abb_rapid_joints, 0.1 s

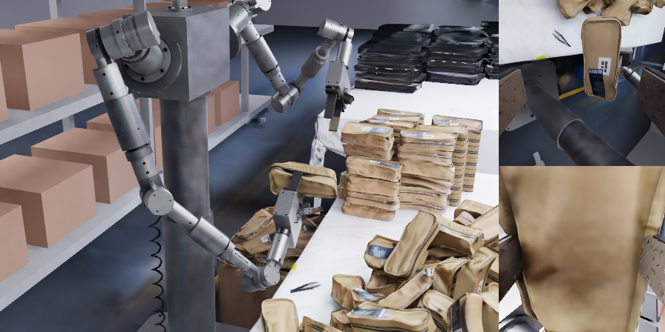R joints 115 -109 -108 -30 144 93 -49, 376 -10 285, 0 87 49, 0 49 -87, 72. L joints 63 92 -81 -118 -61 98 -57, 422 176 428, 0 -65 -76, -3 -76 65, 78. Torso joints 369. Base. Camera 761 -1522 911, -31 89 -34, 94 33 0
T_ROB_R: MoveAbsJ [115.3,-108.8,-108.3,-30.0,144.5,93.0,-49.3], vmax, fine, tool0;
T_ROB_R: g_MoveTo 72.0;
T_ROB_L: MoveAbsJ [62.7,91.6,-81.3,-118.4,-61.0,97.8,-57.1], vmax, fine, tool0;
T_ROB_L: g_MoveTo 78.0;
Set_torso [369.0];
Set_base [0.0,0.0,0.0];

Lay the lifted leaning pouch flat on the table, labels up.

T_ROB_R: g_MoveTo 32.7;
T_ROB_L: MoveAbsJ [64.1,94.5,-80.5,-118.5,-60.1,94.3,-56.1], vmax, fine, tool0;
